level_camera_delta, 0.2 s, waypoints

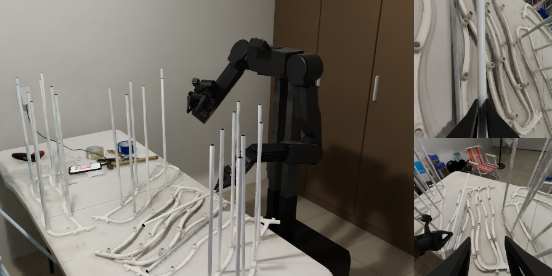R -61 533 1798, -38 45 -80, -89 4 45, 42. L 42 810 1602, -69 67 -28, -69 -49 54, 10. Camera 921, 0 34 94, 100 0 0

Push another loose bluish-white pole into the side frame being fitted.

R502500500500500500501 L486472518490507515490
